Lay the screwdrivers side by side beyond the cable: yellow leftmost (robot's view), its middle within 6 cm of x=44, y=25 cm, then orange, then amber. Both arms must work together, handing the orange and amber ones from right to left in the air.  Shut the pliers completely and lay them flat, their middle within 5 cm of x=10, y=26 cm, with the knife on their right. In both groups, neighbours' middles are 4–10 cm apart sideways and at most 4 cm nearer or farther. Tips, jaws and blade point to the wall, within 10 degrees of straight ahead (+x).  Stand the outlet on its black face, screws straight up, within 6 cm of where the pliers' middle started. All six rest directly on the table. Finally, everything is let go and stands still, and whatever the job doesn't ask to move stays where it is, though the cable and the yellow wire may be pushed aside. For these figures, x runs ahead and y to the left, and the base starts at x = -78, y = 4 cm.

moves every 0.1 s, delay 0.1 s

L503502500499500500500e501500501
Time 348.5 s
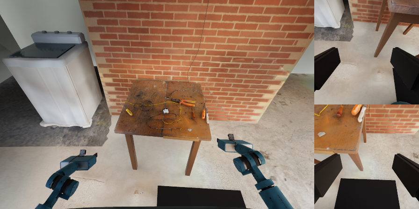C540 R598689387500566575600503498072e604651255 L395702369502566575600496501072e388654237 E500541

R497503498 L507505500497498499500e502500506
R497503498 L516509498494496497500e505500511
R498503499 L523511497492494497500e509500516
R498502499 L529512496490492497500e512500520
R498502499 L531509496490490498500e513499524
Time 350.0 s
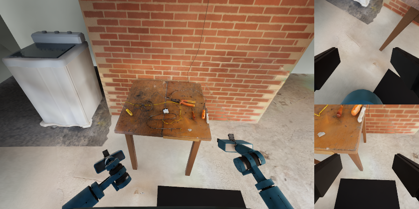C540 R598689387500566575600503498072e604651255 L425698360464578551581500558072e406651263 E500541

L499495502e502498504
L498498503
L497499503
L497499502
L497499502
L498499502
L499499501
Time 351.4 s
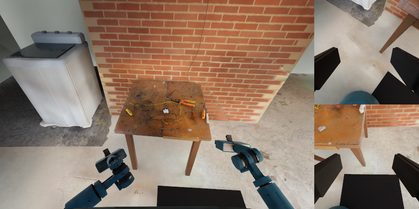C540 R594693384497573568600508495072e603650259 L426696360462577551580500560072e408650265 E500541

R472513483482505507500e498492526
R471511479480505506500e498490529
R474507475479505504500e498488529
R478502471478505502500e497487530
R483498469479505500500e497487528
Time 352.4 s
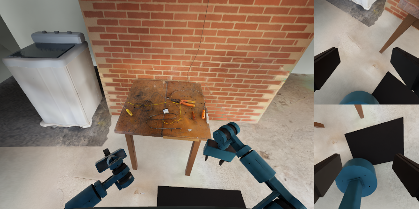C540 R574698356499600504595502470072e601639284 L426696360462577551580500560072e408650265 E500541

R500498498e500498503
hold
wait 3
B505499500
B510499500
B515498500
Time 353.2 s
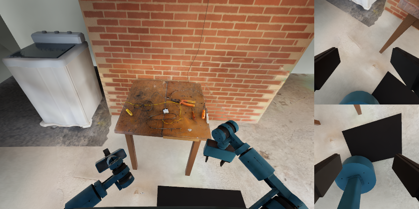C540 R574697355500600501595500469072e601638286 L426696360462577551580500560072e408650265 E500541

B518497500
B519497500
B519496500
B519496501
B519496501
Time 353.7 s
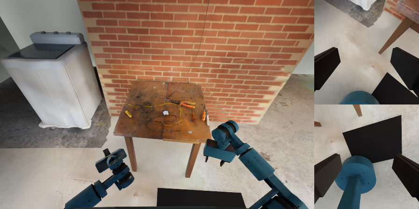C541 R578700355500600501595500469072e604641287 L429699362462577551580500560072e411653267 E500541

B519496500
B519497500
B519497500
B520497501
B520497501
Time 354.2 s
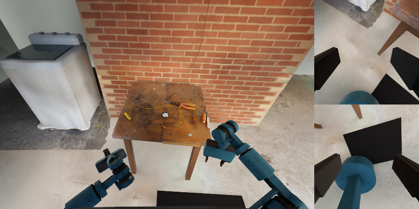C541 R581699357500600501595500469072e607640289 L432698363462577551580500560072e414652268 E500541

B520496501
B519496500
B519496500
B519496501
B519497501
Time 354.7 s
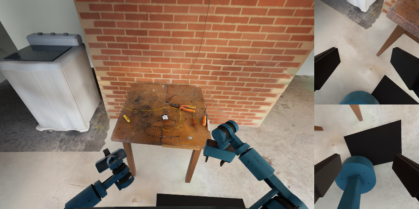C541 R578701354500600501595500469072e604643286 L429700361462577551580500560072e410655266 E500541

B519497500
B519497500
B519497501
B519496501
B520496500
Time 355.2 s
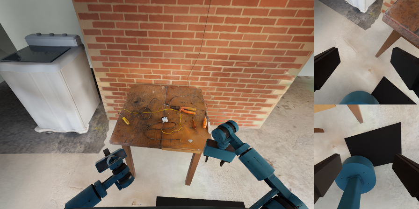C541 R581700352500600501595500468072e606642283 L432699359462577551580500559072e413654264 E500541

B520496501
B520496501
B519497500
B519497500
B519497501
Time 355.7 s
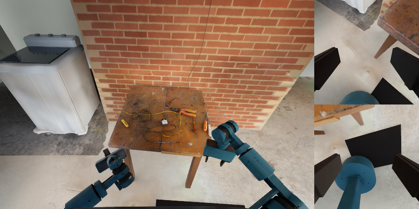C541 R580699355500600501595500469072e606640287 L431698361462577551580500560072e413652266 E500541

B519496501
B519496501
B519496500
B519497500
B519497501
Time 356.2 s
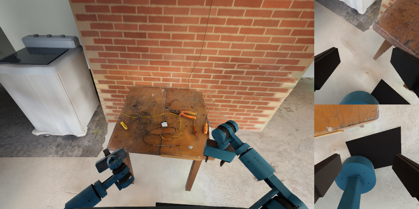C541 R578695359500600501595500469072e605637290 L430694365462577551580500560072e412649270 E500541

B519497501
B519496501
B519496500
B520496500
B520497501
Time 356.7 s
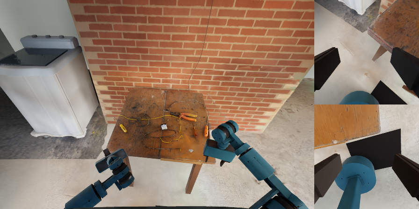C540 R580695358500600501595500468072e605637289 L431694366462577551581500559072e412649271 E500541

B520497501
B519497500
B519496501
B519496501
B519496501
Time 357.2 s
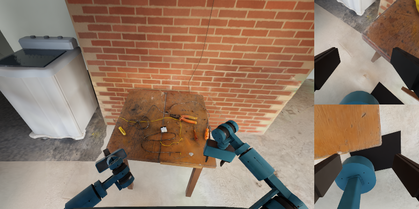C541 R579700355500600501595500469072e605641286 L431699362462577551580500560072e412653267 E500541

B519496500
B519497500
B519497501
B519497501
B520496501
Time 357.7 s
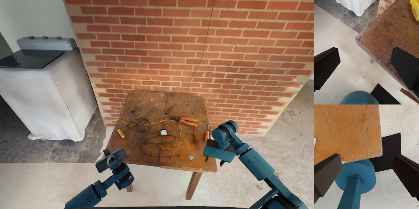C541 R577704355500600501595500468072e603645286 L429703361462577551580500560072e410657266 E500541

B520496501
B520496500
B519496500
B519497500
B519497501
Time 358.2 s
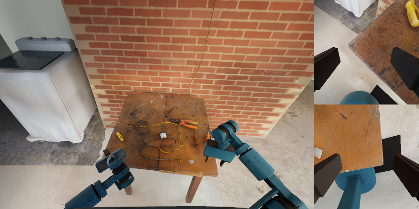C541 R575697355500600501595500469072e601639287 L426696361462577551580500560072e408651266 E500541

B519497501
B519497500
B519496500
B519496501
B519496501
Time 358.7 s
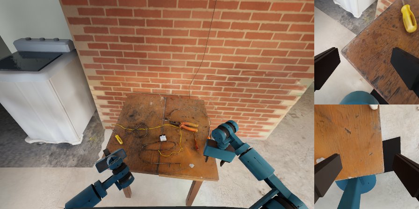C541 R579701358500600501595500469072e605642290 L430700365462577551580500560072e411654270 E500541

B520496501
B520497501
B520497500
B519497500
B519496501
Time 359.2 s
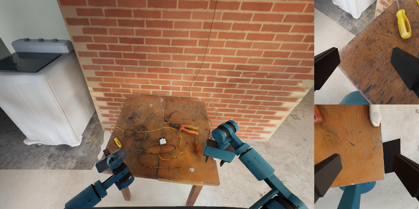C540 R578696355500600501595500468072e604638286 L429695362462577551580500560072e411650267 E500541

B519496501
B519496501
B519497500
B519497500
B519497501
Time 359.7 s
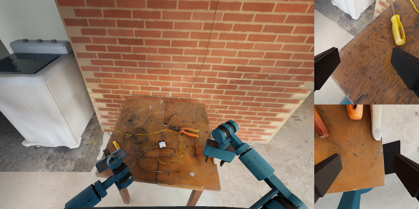C541 R576699355500600501595500469072e603641287 L428698361462577551580500560072e410653266 E500541

B519496501
B520496500
B520496500
B520496501
B519497501
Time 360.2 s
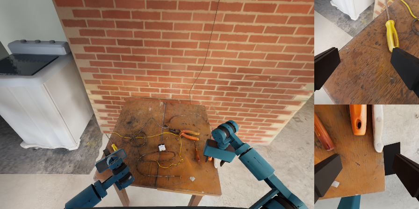C542 R579702354500600501595500469072e605643285 L431701360462577551580500560072e412655265 E500541

B519497501
B519497500
B519496500
B519496501
B519496501
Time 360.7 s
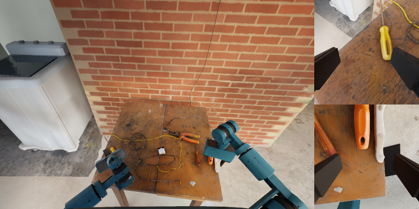C541 R578698353500600501595500469072e604639284 L429697358462577551580500560072e411651263 E500541

B519497501
B519497500
B519497500
B519496501
B520496501
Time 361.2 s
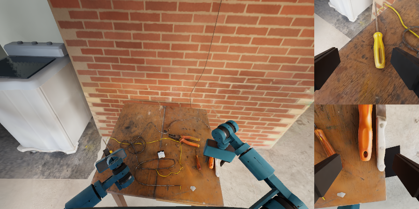C541 R580700356500600501595500469072e606641288 L431699362462577551580500560072e413653267 E500541

B520496500
B520496500
B519497501
B519497501
B514497500
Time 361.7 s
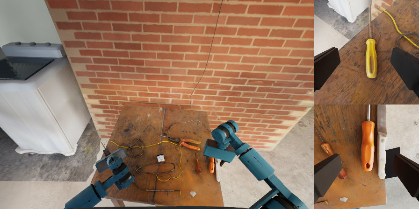C541 R579699354500600501595500469072e605641285 L431698360462577551580500560072e412652265 E500541

B509498500
B505499500
hold
hold
hold
R500503500500500500492 L500502501
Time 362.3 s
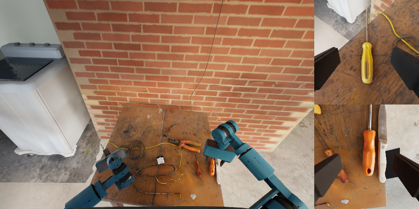C541 R579700356500600501595500469072e605642287 L431699362462577551580500560072e412653267 E500541

R501506500500501500492 L500504501
R501509500499501500483 L500506500500500500489
R501510501499501500486 L500508500500500500489e491499506
R502511501500500500481 L501509500500500500486e489498508
R502511500500500500485 L500508502500501500490
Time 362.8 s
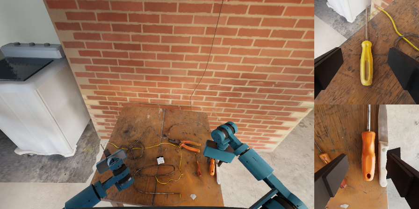C541 R580704356500600501594500467050e605642287 L430702362462577551580500560061e411653268 E500541

R501510500500501500489 L500508501500501500488
R500510500500500500494 L500508500500500500491
R499508501 L500508500500500500495
R497506501 L500508500
R495503501 L500508500e495499505
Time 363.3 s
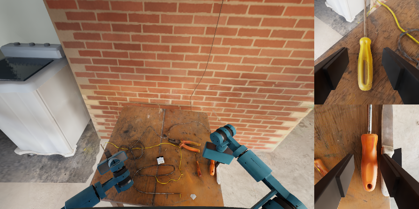C541 R580708357500600501594500467036e605642286 L431706363462577552580499559047e409653269 E500541

R494502501 L500508500e495498505
R495502502 L500506501
R496503502 L500506500
R497506501 L500505500
R498507500 L500505500
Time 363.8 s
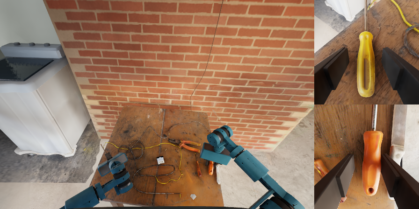C541 R577711357500600500595500467036e603642287 L431710363462577552580500560046e408653270 E500541

R499505500 L500503500
R500504500 L500502499
R500502500500500500464 L500501499500500500460
R500501500500500500464 L500500500500500500460
R500500500500500500477 L500500500500500500467
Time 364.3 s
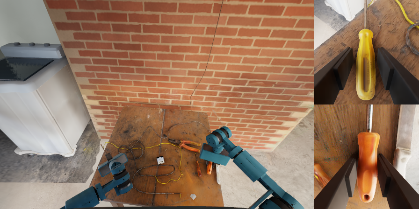C541 R577713358500600500594500467024e603642287 L431711363462577552580500560028e408653270 E500541

R500500500500500500477 L500500500500500500478
R500500500500500500477 L500500500500500500479
L500500500500500500479
R499489500 L500490501
R498479501 L500479501
R487473503501502500490 L502473508500503500490
R477470506501504499490 L504470515499506500490
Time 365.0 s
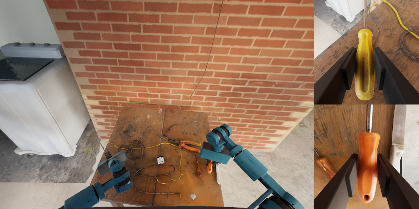C541 R576707357500600500594500467024e601641288 L431706363463577552581500559023e407652271 E500541

R467471509502504499490 L504470521499508500490
R462473511503505500490 L505473524500509499490
R459473510502505500490 L505473526500509499490
R460473510502505499490 L504473526500509500490
R459473510502505499490 L504472526500510500490
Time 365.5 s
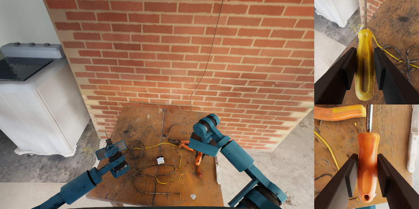C541 R558693362501600503590500457024e589636295 L434691375472578556589500545023e404648280 E500541

R459473510502505499490e478479519 L505473525500510500490
R460473510502504499490e481477520 L505473525500509500490
R462473510502504499490 L504473525499509500490
R466477509502504499490 L503476522500508500490
R472482507502503500490 L503481518500506500490
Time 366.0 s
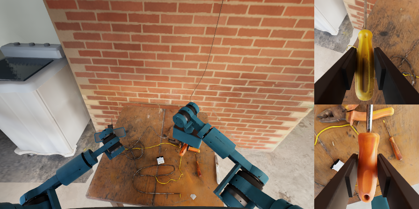C541 R537679367504600506586500449024e576626303 L436677387482579559596501528023e401642291 E500541

R485490504e496488509 L501490510
R496497501e504495506 L500496504
R503499501
hold
hold
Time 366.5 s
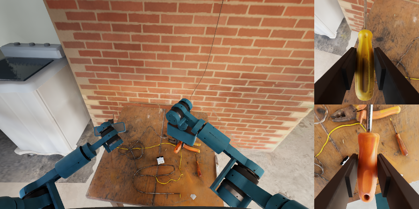C541 R531675368504600507585500447024e573621306 L437673391485579560597501524023e400639295 E500541

hold
L500502503e499500500
L500508510500502500490e499499501
L499516520501505501490e499498502
L497523528501506501490e499497503
L495529530500507501490e500496505
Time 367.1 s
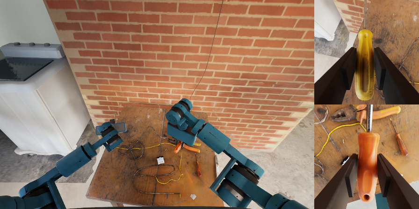C541 R531675368504600507585501447024e573621306 L437679397487578561598501519023e400638296 E500541

L492532532501508500490e499495505
L490534529501507500490e499496505
L488534526500507500490e500495506
L488531522501506499490e500495505
L488526515501504499490e500497504
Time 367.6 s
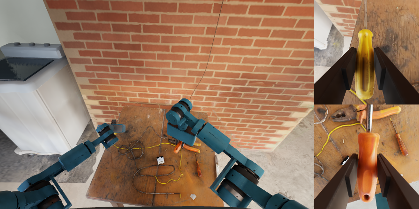C541 R531675368504600507585501447024e573621306 L433696413497577563600501504023e399636298 E500541

L491520510500504499490e500497503
L495511506e500498502
L497504502e500499501
hold
hold
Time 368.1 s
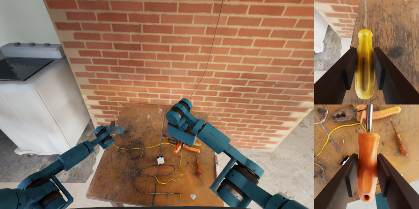C541 R531675368504600507585501447024e573621306 L429704417500577564600500500023e399635300 E500541

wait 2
L500503500
L501507500
L501510500
L500512501
L500511500
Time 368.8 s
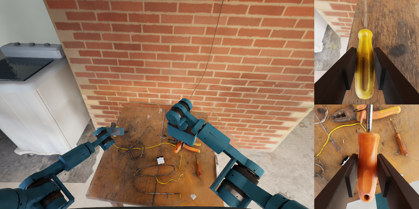C541 R531675368504600507585501447024e573621306 L430707417501577564600499500023e400635300 E500541

L501510500
L501507500
L500504500
L500502500500500500521
L500501500500500500521
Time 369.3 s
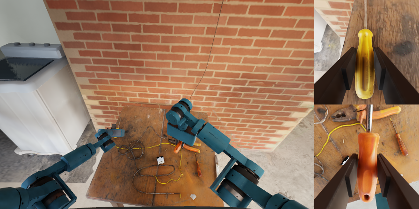C541 R531675368504600507585501447024e573621306 L430711417501577564600500499025e402634300 E500541

L500500500500500500515
hold
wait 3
L501489499
L502478498
L510472491501503500500
